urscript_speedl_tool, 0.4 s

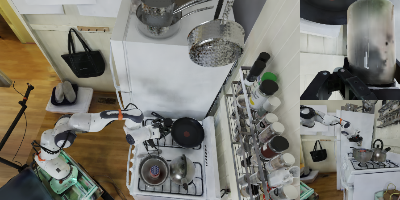R 134 1281 601, 73 45 51, -57 0 82, 64. Camera 1517, 0 85 53, 100 0 0

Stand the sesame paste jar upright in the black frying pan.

speedl(in_tool([-0.028, -0.109, 0.174, 0.13, -0.08, 0.08]), a=5)
rq_move(184)
